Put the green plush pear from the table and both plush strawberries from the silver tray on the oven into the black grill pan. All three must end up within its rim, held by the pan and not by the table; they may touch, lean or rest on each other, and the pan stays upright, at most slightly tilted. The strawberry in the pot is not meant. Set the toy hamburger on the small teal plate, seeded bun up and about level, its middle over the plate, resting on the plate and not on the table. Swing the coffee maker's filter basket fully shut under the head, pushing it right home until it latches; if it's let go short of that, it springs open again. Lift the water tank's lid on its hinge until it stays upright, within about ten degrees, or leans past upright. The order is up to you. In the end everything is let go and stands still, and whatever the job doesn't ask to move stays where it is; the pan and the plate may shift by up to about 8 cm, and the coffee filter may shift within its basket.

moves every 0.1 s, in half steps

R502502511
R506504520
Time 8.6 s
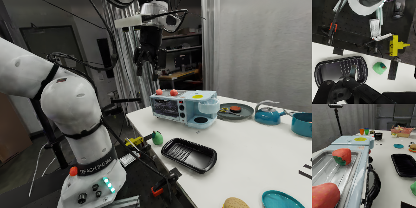C519 R487519368470595500435479573089e402444315

R515512550501502497500
R525518580
R537526618500504493500
R546532645497506492500
R555534666496508491500
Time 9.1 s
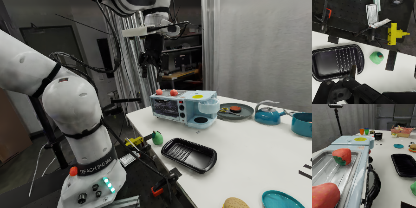C519 R491523383475597502435482574089e409440320

R560532677495508489500
R565532683497510488500
R567534687497510488500
R567534689499510488500
R567534689499512488500
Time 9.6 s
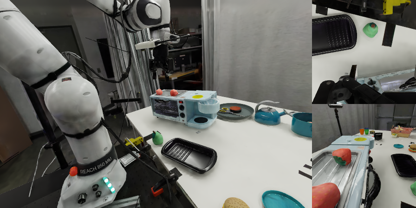C519 R501530414486599501436490577089e427434334

R567536689499512488500
R568536688498512487500
R571538689495510486500
R571538692495510486500
R568536684498508489500
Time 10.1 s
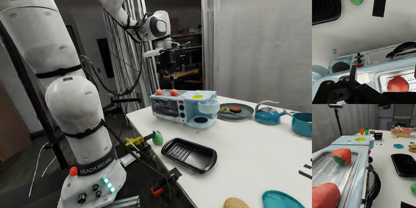C519 R511537446496600500440497580089e447434352

R565536673499508491500
R560530648500508493500
R554524628501506494500
R542514597499506496500
R533506572
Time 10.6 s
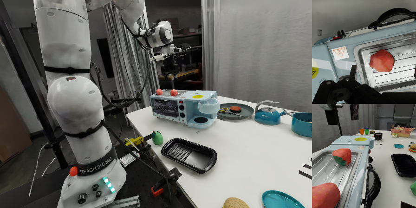C519 R518543468500600501442499581089e463441366

R522500546
R514494527
R509492513
R507490507
R505490504
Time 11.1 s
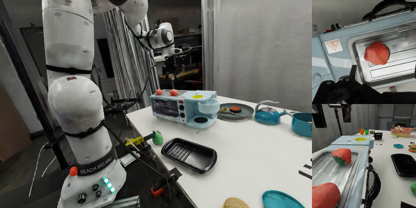C519 R520544472500600501442499582089e466444369

R504492502
R502494503
R502498503
hold
hold
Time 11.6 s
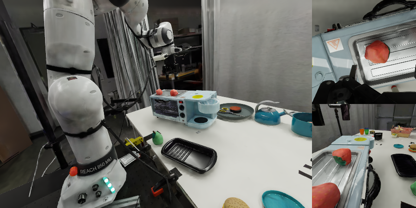C519 R521543473501600500443501582089e466444370

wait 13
R500506500
R501516502
R502542503
R502570506
R503598508
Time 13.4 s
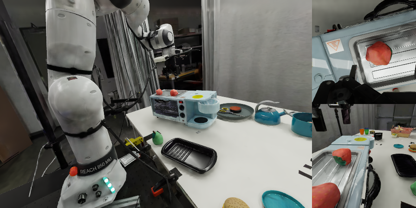C519 R521547472500600498443501582089e468445371

R502614511
R501608509
R499594506
R498568504
R498548504
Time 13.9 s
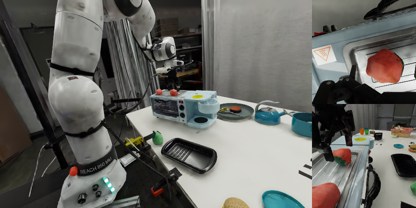C519 R521563472499600498443502582089e472450375

R498528504505500497500
R498516504505500497500
R498510504505500497500
R498508504
R498510504
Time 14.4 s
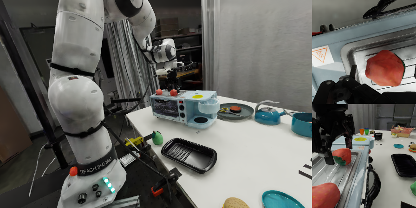C519 R521565473500600499443501582089e472450376

R498508501
R499506498502500499460
R499502498502500499460
R501498497500500500460
R501496497500500500460
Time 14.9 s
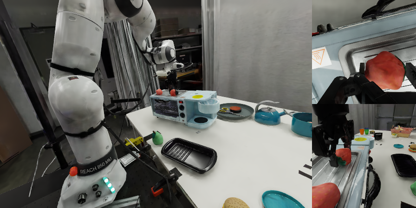C519 R521567473501600500443500582061e472450376

R499494498500500500460
R499494498500500500460
R499496498500500500460
R499496498500500500460
R499498498500500500460
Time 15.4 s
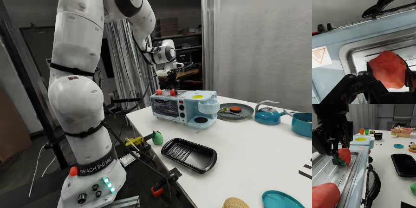C519 R521566473501600500443500582046e472450376

R498498497500500500460
hold
hold
hold
hold
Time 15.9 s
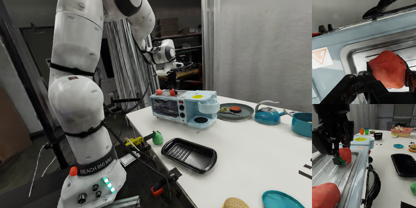C519 R521566473501600500443501582046e471449375

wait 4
R501490502
R501480502
R501452497
R498428494
R496424469
R494426446
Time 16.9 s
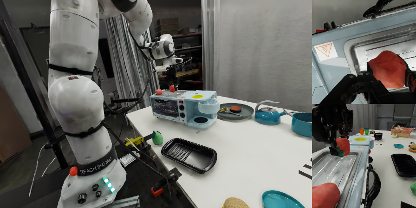C519 R521557472503600501444501583046e468446372

R492450404496500505490
R492472368497498507490
R490490333497496507490
R487498315498494504490
R485510309
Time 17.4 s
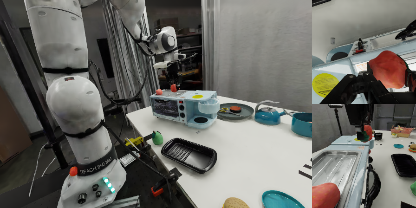C519 R522553449501600499445501583046e459438360

R484522310
R481542317503494501490
R482558325504494499490
R485578336504494499490
R487592346504494499490
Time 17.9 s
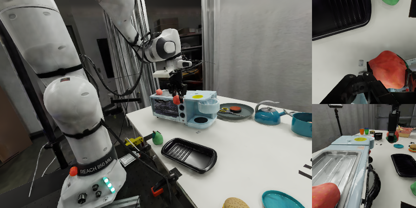C519 R520564415501600498445502583046e448433348

R490602354504494499490
R493606362503494501490
R495608365
R499608367
R504618381
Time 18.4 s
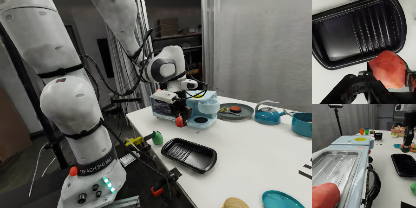C519 R518583388501600500445501584045e451434346

R507628393500494500490
R511632427500494500490
R512634458499492503490
R515618483499492503490
R518604498499492503490
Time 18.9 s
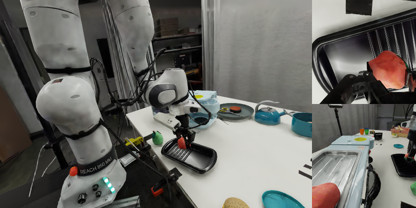C519 R516603375501600500446501584045e468439351

R522580504499492503490
R527564508499492503490
R527548508500492500490
R527536508500492500490
R523530506500492500490
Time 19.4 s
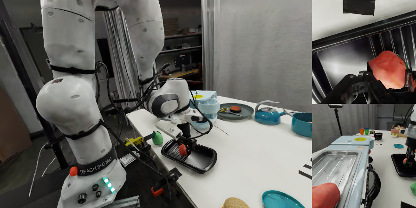C519 R516611375501600500446500584045e478444355

R519528506500492500490
R516526506500492500490
R515528504500492500490
R515524504500492500490
R515522504498492501490
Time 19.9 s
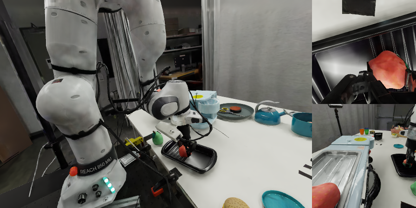C519 R516613374501600500446500584045e480446356

R516518506498492501490
R519516506500492500490
R517516508500492500490
R519516506500492500490
R516516506
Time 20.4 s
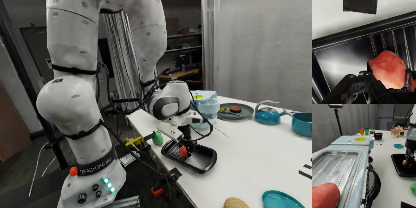C519 R517614375501600500444500583045e481447357

R512514504
R507508503
R503504501
hold
hold
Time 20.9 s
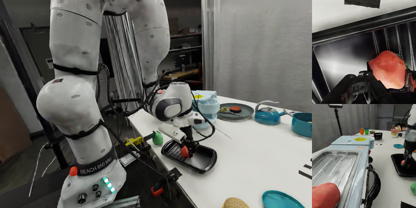C519 R518615375501600500442500582045e483448358

hold
R499498498500502500522
R499498498500502500522
R497498499500502500522
R497496499500502500515
